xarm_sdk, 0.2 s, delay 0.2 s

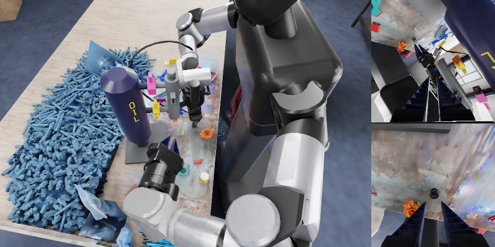R 207 -68 60, 0 0 -100, 10 -100 0, 37. L 308 136 257, -16 -88 -44, 77 -39 51, 19. Camera 278 469 887, -3 -53 -85, -100 5 0
right.set_servo_cartesian([206.7, -68.1, 59.6, -179.8, -0.1, 5.7])
right.set_gripper_position(301)
left.set_servo_cartesian([308.2, 135.9, 256.8, 130.9, 47.5, 22.4])
left.set_gripper_position(156)

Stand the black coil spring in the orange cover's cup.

right.set_servo_cartesian([207.6, -69.8, 46.7, -179.9, -0.1, 6.2])
right.set_gripper_position(306)
left.set_servo_cartesian([308.1, 135.8, 256.9, 130.9, 47.6, 22.4])
left.set_gripper_position(155)
